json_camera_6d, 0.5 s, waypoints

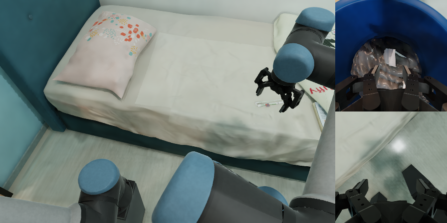R 343 -34 718, 1 62 78, 60 63 -50, 85. L -1039 300 537, -20 62 76, -20 -78 59, 42. Camera 864, 0 -60 -80
{"right": {"position": [0.343, -0.034, 0.718], "rotation": [0.803, -0.469, 0.367, 0.595, 0.627, -0.502], "gripper": 0.085}, "left": {"position": [-1.039, 0.300, 0.537], "rotation": [-0.959, 0.030, -0.281, -0.197, -0.785, 0.588], "gripper": 0.042}}

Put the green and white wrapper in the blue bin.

{"right": {"position": [0.343, -0.034, 0.718], "rotation": [0.803, -0.469, 0.367, 0.595, 0.627, -0.502], "gripper": 0.085}, "left": {"position": [-0.966, 0.221, 0.462], "rotation": [-0.939, -0.020, -0.343, -0.198, -0.785, 0.587], "gripper": 0.057}}
